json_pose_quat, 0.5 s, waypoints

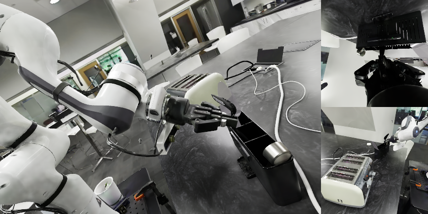R 501 -178 161, 65 -57 -51, 64 77 -5, 13. Camera 311 -536 407, 13 94 -30, 84 -27 -47
{"arm": {"position": [0.501, -0.178, 0.161], "rotation": [0.459, 0.283, 0.821, -0.186], "gripper": 0.013}}

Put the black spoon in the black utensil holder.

{"arm": {"position": [0.504, -0.177, 0.152], "rotation": [0.473, 0.288, 0.811, -0.188], "gripper": 0.001}}
